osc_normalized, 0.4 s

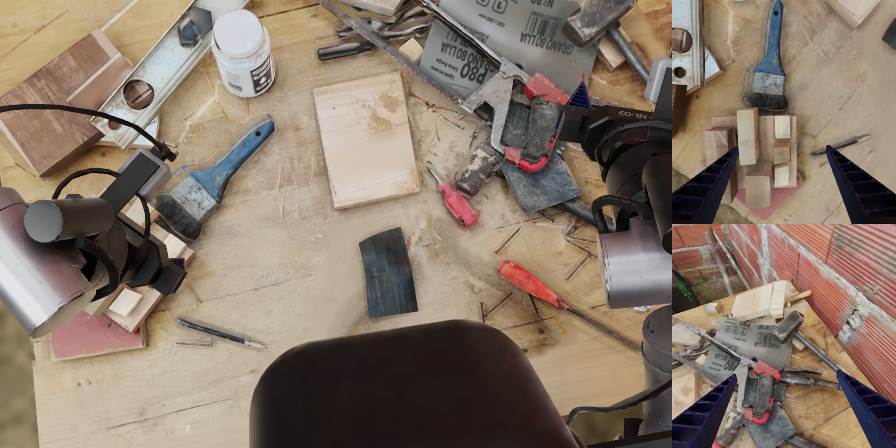R 394 -368 247, 78 -25 -57, -31 -95 -1, 103. L 340 192 150, 25 -24 -94, -70 -71 0, 90. Camera 118 5 1117, 21 -3 -98, -16 -99 0

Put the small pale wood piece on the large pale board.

done
